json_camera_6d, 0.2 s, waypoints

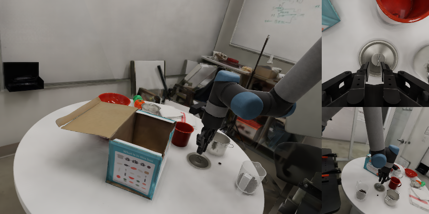R 159 158 830, -22 89 40, 62 -19 76, 22. Camera 506, 22 -89 -40
{"arm": {"position": [0.159, 0.158, 0.830], "rotation": [-0.754, -0.413, 0.511, 0.620, -0.191, 0.761], "gripper": 0.022}}

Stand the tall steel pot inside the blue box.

{"arm": {"position": [0.160, 0.141, 0.814], "rotation": [-0.873, -0.360, 0.329, 0.437, -0.278, 0.855], "gripper": 0.022}}
